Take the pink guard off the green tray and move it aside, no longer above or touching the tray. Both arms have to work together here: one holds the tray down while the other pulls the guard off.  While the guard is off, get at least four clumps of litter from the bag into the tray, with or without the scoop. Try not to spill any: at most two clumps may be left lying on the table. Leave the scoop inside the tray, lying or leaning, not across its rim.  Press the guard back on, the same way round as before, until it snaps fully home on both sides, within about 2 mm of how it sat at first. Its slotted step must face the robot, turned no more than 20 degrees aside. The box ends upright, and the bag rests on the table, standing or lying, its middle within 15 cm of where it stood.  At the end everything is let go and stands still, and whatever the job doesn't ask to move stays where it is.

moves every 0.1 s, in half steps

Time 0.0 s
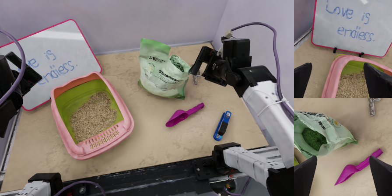C555 R552630370490560579593534486088 L396610342443536574570474567089

R461468502504486503493 L514510500492504497489
R422436504507470505493 L528520500483506493489
R382408502509456509487 L540528500477508490481
R363390499510448512492 L548524501476510488488
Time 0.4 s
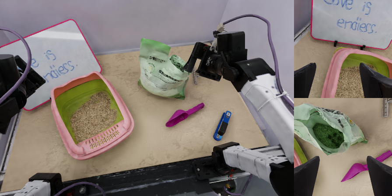C555 R542623371478559578593536499077 L400614343447544572572479566071

R356404488504446511487 L545520497478508486481
R354426477498444510492 L544520493476506486488
R351450469491444507487 L546516491478506486481
R350464462487444504492 L548518493478506486488
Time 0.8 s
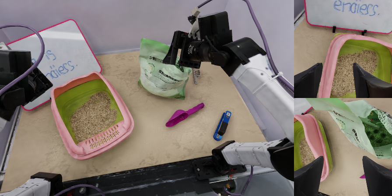C555 R518613369455558568588540525063 L407619343453557568575485565049

R349478456484444501487 L548522493476506486481
R348488452482446501492 L546522491476506486488
R352510449476448498487 L546520491476506486481
R352524449472450496492 L546520491476508486488
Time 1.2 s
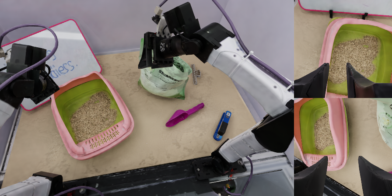C555 R494614363440565546579543543049 L414624343459568561577490563027

R361546454469454493494 L548522491476508486481
R367560457467458491500 L548522491474508486488
R383582472466466487500 L550520492474508486481
R395594484464472484500 L550520492474508486488
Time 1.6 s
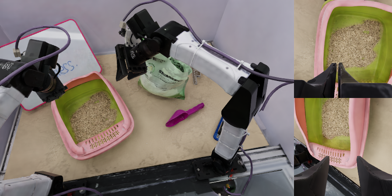C555 R473627360438576522574546550046 L421629343466579552579494561003

R423608510464484484500 L550520492476508486495
R445616528464492482500 L550520490476508486500
R473574518476496488500 L548520491474508486500
R487526508486496496500 L550518492474508486500
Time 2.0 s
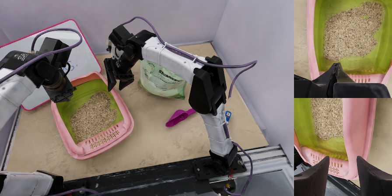C555 R464647363447585506577545545046 L428634343474587542582497557000

R500486498495498503500 L550520492474508488500
R498464500501498508500 L550520490474508488500
R498468500501498508500 L550520490474508488500
R498468500501498508500 L550520490474508486500
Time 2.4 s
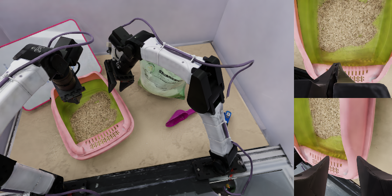C555 R464647363447585504577546545046 L435639342480593530585501553000

R498472500501498506500 L536510489481504489500
R500478500 L522500489489502494500
R500484498 L512490490
R502492498 L507486493
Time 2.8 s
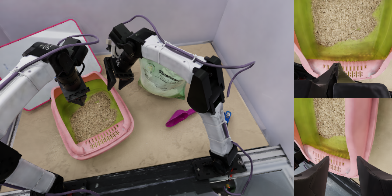C555 R464645363445584504576548545046 L438641342484596524586501552000

R502494498 L505486495
R502496500 L503488494
R500496500 L503490496
R500496500 L501496496
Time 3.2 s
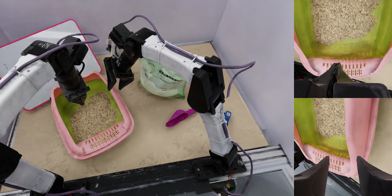C555 R464645363445584504576548545046 L439640341484596524585501552000

R500496500
hold
hold
hold
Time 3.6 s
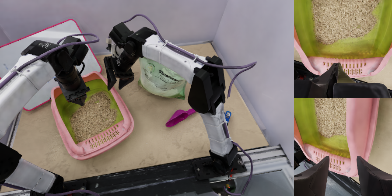C555 R464644363445583504575548545046 L439640341484596524585501552000

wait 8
L494528501498506500500
L490558500496514499500
L488560500496514499500
L486570498496518499500
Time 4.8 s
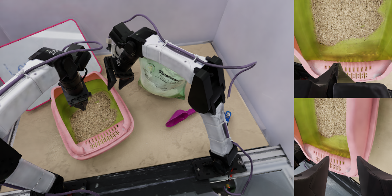C555 R464644363445583504575548545046 L438647340484596521587504548000

L483568505500520498500
L485558506500516498500
R497514506505502493500 L487564506500518498500
R492526511508502487500 L490568513500520498500
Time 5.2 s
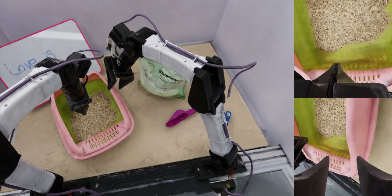C555 R464644363445584505576547545046 L437656340485597520591505542000

R492528511508502485500 L491566509498516498500
R488536512511500481500 L493574509496516499500
R487550508510498475500 L498584514494516501500
R489556506506498475500 L498580510494514501500
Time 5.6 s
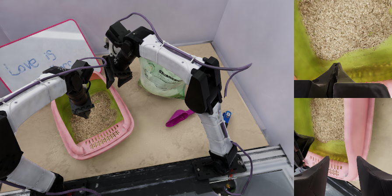C555 R462645365449585511578541548046 L436666340486597519593507536000

R493560507506498473500 L499588508492514501500
R497560508506500473500 L500584510492514499500
R499554508508500473500 L500576510494514499500
R497556506508498475500 L499570506494510499500
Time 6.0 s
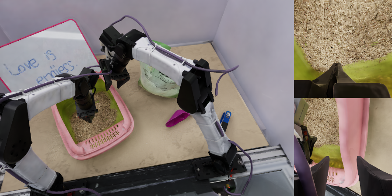C555 R461649367456589514581532549046 L437678342485598515595509531000

R495560503508498475500 L496560501498508500500
R498560502505498479500 L496552499
R500558500503500482500 L496548497
R500552498502500486500 L495544495
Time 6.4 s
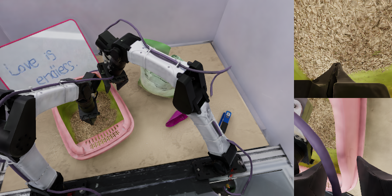C555 R460654368461591517582526550046 L437684343486598516595509529000

R502546498500500488500 L495532495
R499546496500498490500 L495530493
R497542495499498492500 L493528491
R495546495499498492500 L494532489
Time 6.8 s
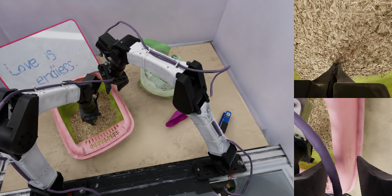C555 R461656368463591517583525550046 L437686343486598517595508529000

R495548495499498492500 L492534487
R495544495501498494500 L492534487
R495540495501498494500 L492534487
R497532495501498494500 L492534487
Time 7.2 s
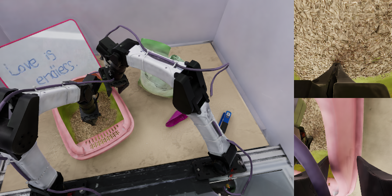C555 R461660367464592516583524550046 L437687343486598517595508529000

R494518497 L492534487
R494516499 L492534487
R494516497 L492534487
R496516497 L492534487
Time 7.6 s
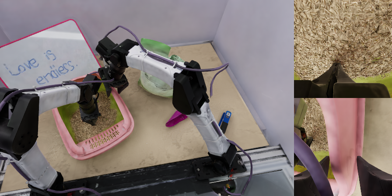C555 R460660367464592517583524550046 L437687343486598517595508529000

R498516498 L492534487
R500516500 L492534487
R500516500 L492534487
R500514500 L492534487
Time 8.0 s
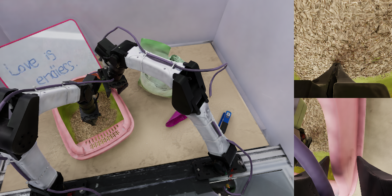C555 R460661367465592517583523551046 L437687343486598517595508529000

R500508500 L492534487
L492534487
L492534487
R500494500 L492534487
R500494500 L492534487
R500496500 L492534487
R500494500 L492534487
R500494500 L492534487
R500494500 L492534487
R500496500 L492534487
R500496500 L492534487
R500496500 L492534487
R500496500 L492534487
R500496500 L492534487
R500496500 L492534487
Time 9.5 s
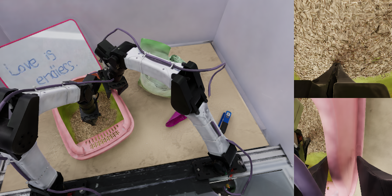C555 R460662367465592516583522551046 L437687343486598517595508529000

R500496500500500500460 L492534487
R500498500500500500460 L492534487
R500486498500500500468 L492534487
R497474495495504503471 L491534480492502501500
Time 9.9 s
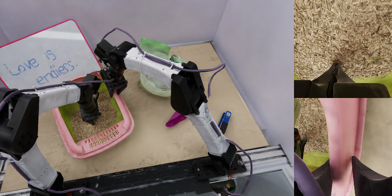C555 R462662368468593519582517554026 L438687344487597518596508529000

R497464493495506503472 L491534480492502501500
R492450489495508507478 L491534480492500501500
R492440485497508506479 L489534480492500501500
R495432481499508504479 L489534480492500501500
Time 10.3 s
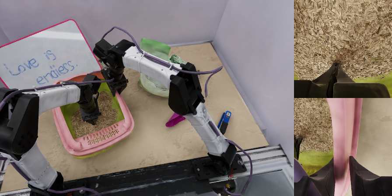C555 R463662368473594519584513553020 L438687344487597518596507528000

R494424477504506503481 L489534480491500503500
R491436468502500498491 L489534480491500503500
R505470470499500492492 L487534480491500503500
R511496479495502491492 L487534480491500503500
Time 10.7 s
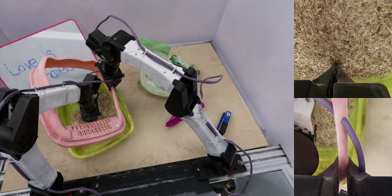C555 R460649366470592524583513554009 L438687344487597518596507528000

R518516487493504491492 L487534480491500503500
R513514494493504493492 L487534480491500503500
R511512496495504495492 L487534480491500503500
R506504499 L487534480491500503500
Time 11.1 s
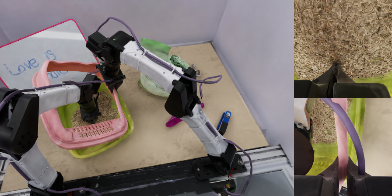C555 R462650364473594522584511553009 L438687344487597518596507528000

R502504502 L487534480491500503500
R502504502 L487534480491500503500
R502504502 L487534480491500503500
R500504502 L487534480491500503500
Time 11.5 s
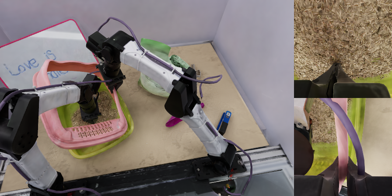C555 R462650364474594522585512552009 L438687344487597518596507528000

L487534480491500503500
L487534480491500503500
L487534480491500503500
L487534480491500503500
L487534480491500503500
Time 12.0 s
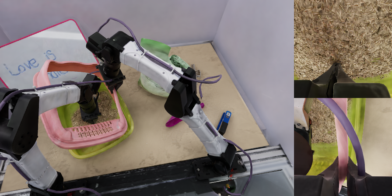C555 R462651364474594522585512552009 L438687344487597518596507528000

L487534480491500503500
L487534480491500503500
R489496506508496503492 L491508493494502499500
R480492513513494506492 L495484503497504495500
R469488519519490507492 L491474505495506493500
R460482524525488510492 L489466506495510491500
R452476525529484511492 L483460503494512489500
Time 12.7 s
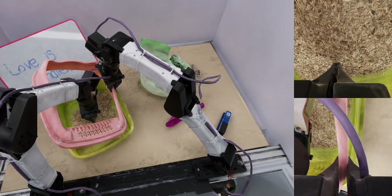C555 R460651366472593526584510554009 L438684346490598518596505527000

R443470526532484513492 L482456497492514489500
R439462527536482516492 L482442497494516487500
R437458529538484516492 L484430501497518483500
R441456529536486516492 L484412500501522482500
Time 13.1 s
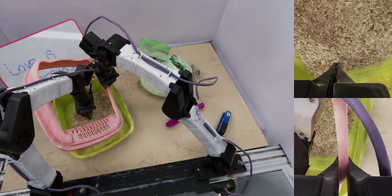C555 R454648369467588535580506560009 L435677347496599516598500522000

R445456526534488515492 L484400501503524480500
R455464519528490513492 L488418496504520484500
R465472515521492509492 L493416495506520487500
R472476510517494509492 L496416489506520489500
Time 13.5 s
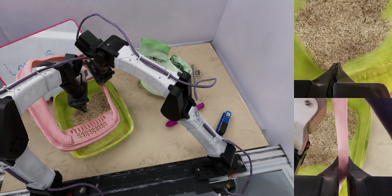C555 R449646371462583541577503564009 L434666349503598519599494514000

R479480507513494506492 L493424491505516491500
R479480507513496508492 L493414493509514491500
R483480503511496506492 L491410491511512494500
R484482501509498505492 L494420489509510493500
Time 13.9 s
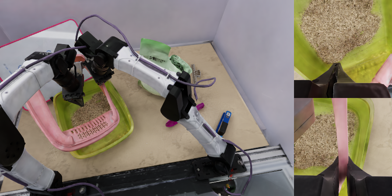C555 R449647372462582542577502564009 L433656350507597523599491509000

R486472502509498507492 L496414489512508498500
R486472502509498507492 L496410485514504500500
R486472502509498507492 L496420485514504500500
R487474504507498507492 L498412488517500505500
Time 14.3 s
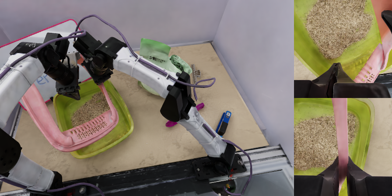C555 R447646372461581544576502565009 L433643349508595529599490507000

R493478503505498505492 L500408488521496507500
R498486498 L501412494523496510500
R503500494 L505404497529490511500
R505506493 L501402492528484514500
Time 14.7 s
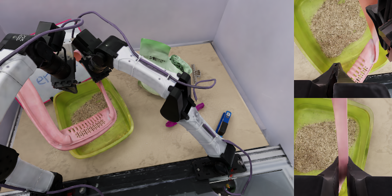C555 R446643373458578546576502565009 L435630349504592539600493507000

R507506495 L496418489522482514500
R507506497 L494416489526474516500
R507506497 L492414487530470517500
R507502497 L494406487536466516500
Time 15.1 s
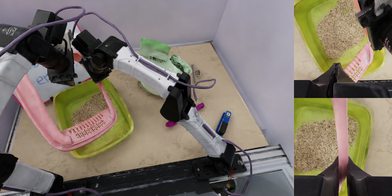C555 R446643372459579546575501566009 L437618349494586550599499515000

R504502499 L494400489540462514500
L478402486542460515500
R502494500 L468406485546462517500
R502492502 L459414479546468519500
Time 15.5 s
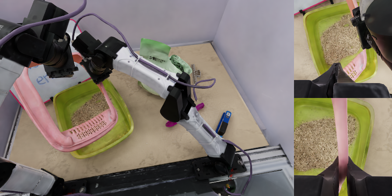C555 R447644372460580545575501566009 L438605347482575564596501527000

R502492502 L453420477546474519500
R502492502 L452428480540478516500
R502492502 L455442487534480513500
R502492502 L462458494528482513500
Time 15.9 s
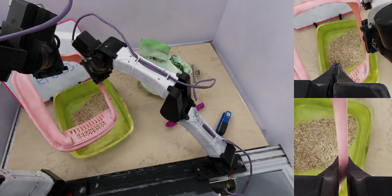C555 R447644372460580545575501566009 L433595343473561574594501534000

R502492502 L472470500523486510500
R500492502 L478474501521488509500
R500492502 L480474501519490507500
R500494500 L482474499519490507500
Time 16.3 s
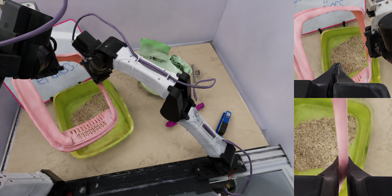C555 R447644372460580545575501566009 L431592342469555578593502536000

R498492502 L482476499517490507500
R498492502 L484478500517490507500
R498494502 L486484502514492504500
R498496502 L487488504512492504500
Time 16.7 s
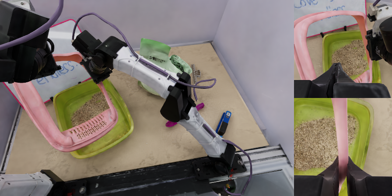C555 R447644372460580545576501566009 L430589341467551580593501538000

R496496501 L489492506510494504500
R498496502 L491494507508494503500
L491496505506494503500
R500510500 L491496505506494503500
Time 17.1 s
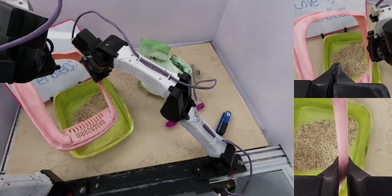C555 R447642372459579546576502565009 L429589341466549580592501539000

R500512500 L493496505506496503500
R500512500 L495498503
R500512500 L498496502
R500512500
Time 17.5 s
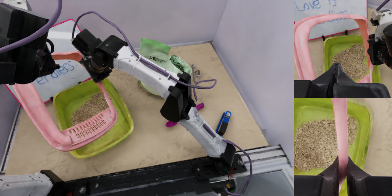C555 R447643372459579546576501565009 L428588342464547581591501541000

R498508500
hold
hold
hold
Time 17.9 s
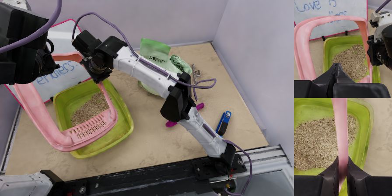C555 R447643372460579545576501565009 L428588342464547581591500541000

R502474514507514509492
R506450527512526516492
R515426537516538525492
R519400547521546532492
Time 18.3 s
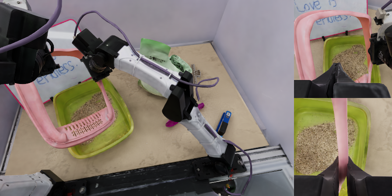C555 R447640374460576551581504558009 L428588342464547581591501541000

R528390551523550534492
R532386558524552538492
R539396559523554536492
R548406558519554535492
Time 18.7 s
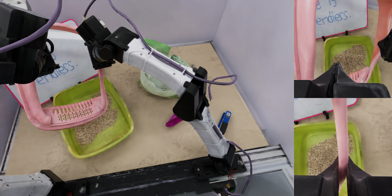C555 R452625379461565566590513541009 L428588342464547581591501541000

R552404557518554537492
R558406554518554539492
R569404549518554539492
R574398548518554541492
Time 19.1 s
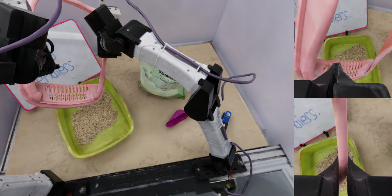C555 R459615384466556576594524524009 L428588342464547581591501541000

R582398547518552543492
R588400546517552545492
R599408542517552545492
R604410536517550545492
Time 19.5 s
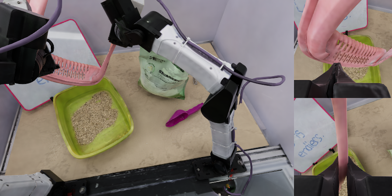C555 R473600389475544586590544503009 L428588342464547581591501541000

R610414531517550547492
R617416526515548547492
R628422520515548547492
R635428515515548547492
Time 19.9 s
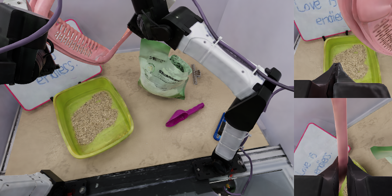C555 R492589390485536592578562489009 L428588342464547581591501541000

R643440506515546547492 L529512525493514493514
R646448500515544545492 L557526551488528486508
R645462490514542543492 L582536573485540481510
R644470482514540543492 L594538587485546477500
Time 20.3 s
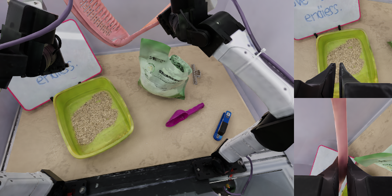C555 R516581387497528596559578479009 L435593347475555580595501530009

R638484473512536540492 L598530588490552474508
R637496467510534538492 L598520588494554471506
R628508459511530536492 L598512586498556471509
R619520452509524534492 L598506586503558470506
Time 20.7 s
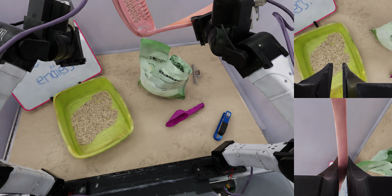C555 R540580378510522597539589476009 L448601358499564577599493508019

R606536444509520532492 L596502586507560471510
R598544440507518531492 L590500583509560471506
R587556437508516530492 L587496580513560472509
R579564435508516530492 L585490578516560472506
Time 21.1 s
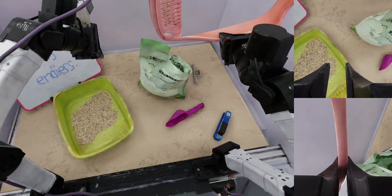C555 R560585364519518597520596479009 L459606369525565572597482483030

R559572444506512525492 L582488573520560473510
R546572452505510521492 L576486571522560473506
R529562470503506517492 L571482566525560471509
R517558482498504512492 L565480563527560472506
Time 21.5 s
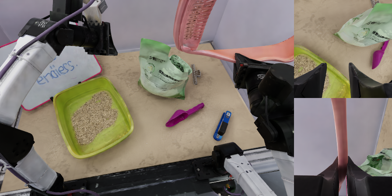C555 R570594352526513596507599485009 L469610378549560564587472459040

R504538499497500508492 L560480558529560472510
R496524510495498503492 L556478553531560472506
R495518517492498499492 L551480546533560473506
R497518522490498496492 L546478542533560473500
